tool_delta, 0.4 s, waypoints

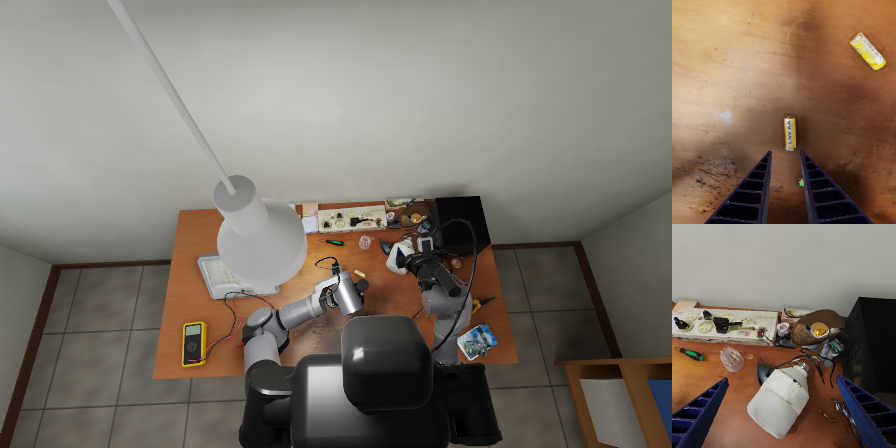R 250 1100 392, -16 56 81, 98 1 19, 103. L 2 1268 238, -4 99 16, 97 0 23, 30. Camera 1336, -2 92 40, 100 2 0

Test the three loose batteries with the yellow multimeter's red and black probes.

L495510503500498498500
